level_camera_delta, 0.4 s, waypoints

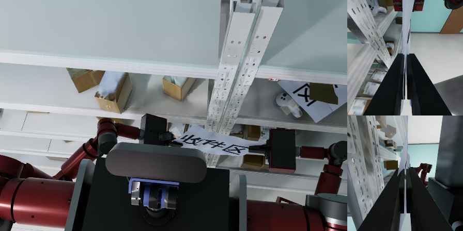R 287 1082 371, -97 19 14, -15 -1 -99, 2. L 17 1078 389, 86 50 -3, -5 1 -100, 2. Camera 1127, 0 91 42, 100 0 0

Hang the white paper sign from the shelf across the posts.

R503479511496509492498 L506499514502492492498
